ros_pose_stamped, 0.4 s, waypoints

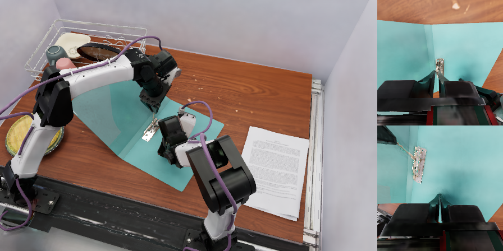R 271 -66 19, 57 35 -74, 5 -92 -39, 0. L 389 7 79, 30 -7 -95, -29 -96 -2, 8. Camera -241 -282 945, 56 15 -82, 26 -97 0
right_pose: {position: {x: 0.2709, y: -0.0659, z: 0.0195}, orientation: {x: -0.932, y: 0.039, z: -0.300, w: 0.198}}
right_gripper: {position: 0.0000}
left_pose: {position: {x: 0.3885, y: 0.0071, z: 0.0789}, orientation: {x: 0.977, y: -0.149, z: 0.153, w: 0.012}}
left_gripper: {position: 0.0083}

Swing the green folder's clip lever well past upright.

right_pose: {position: {x: 0.2628, y: -0.0743, z: 0.0095}, orientation: {x: -0.942, y: 0.036, z: -0.281, w: 0.179}}
left_pose: {position: {x: 0.4164, y: -0.0041, z: 0.0549}, orientation: {x: 0.976, y: -0.138, z: 0.169, w: 0.019}}
left_gripper: {position: 0.0042}
